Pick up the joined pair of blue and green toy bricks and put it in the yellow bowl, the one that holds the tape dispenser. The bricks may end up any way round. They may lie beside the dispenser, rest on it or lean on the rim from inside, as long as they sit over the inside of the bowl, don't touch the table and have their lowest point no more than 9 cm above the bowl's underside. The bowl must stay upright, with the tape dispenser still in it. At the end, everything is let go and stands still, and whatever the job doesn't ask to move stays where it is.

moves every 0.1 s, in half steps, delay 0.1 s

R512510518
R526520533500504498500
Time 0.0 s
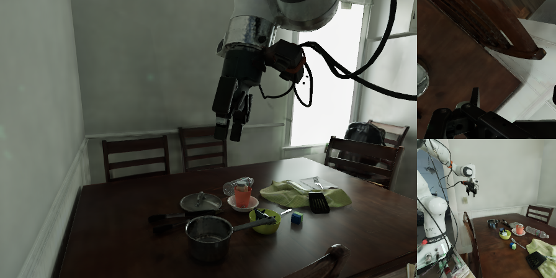C513 R508531363480597483461477411089e632456328

R547538564502506496500
R564550590504506496500
R582562612506508497500
R592568623507508495500
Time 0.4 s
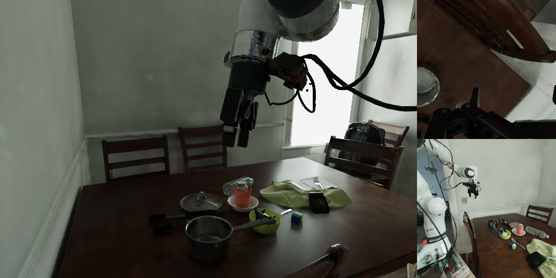C513 R514537371482597483458477412089e632456328

R600572626509510495500
R600572626509510495500
R598574624509508495500
R596574624509508495500
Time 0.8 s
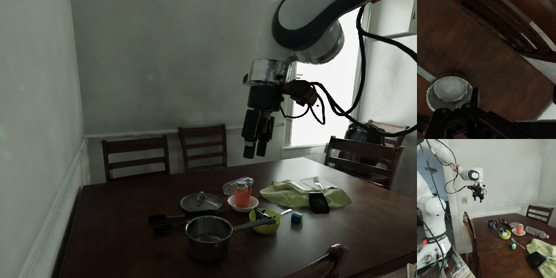C513 R528548390485598486451481415089e632456329

R594576628507508495500
R594578630507508493500
R593580632507508493500
R593580632507508493500
